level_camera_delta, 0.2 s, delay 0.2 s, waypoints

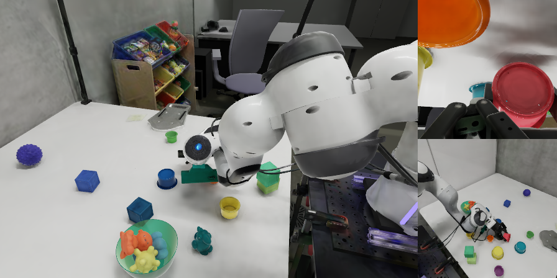R -45 620 821, -5 64 77, -100 -1 -6, 57. Camera 659, 0 55 83, 100 0 0

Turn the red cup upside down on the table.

R530400430455502497459
